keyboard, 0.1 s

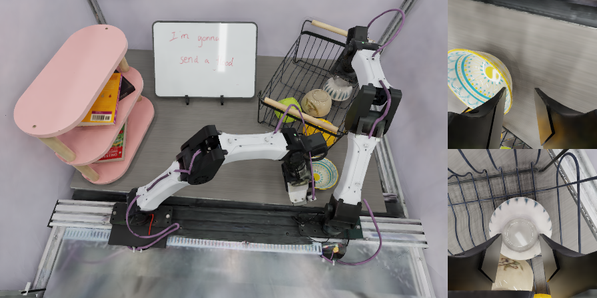R 478 788 726, 37 81 45, 79 -2 -61, 54. L 261 832 324, 36 90 -25, -93 35 -8, 36. Camera 887, 0 89 46, 100 0 0

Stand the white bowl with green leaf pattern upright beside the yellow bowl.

R> a3 r1 s2 j1 x41 L> a1 r3 w1 k1 q1 l1 z3
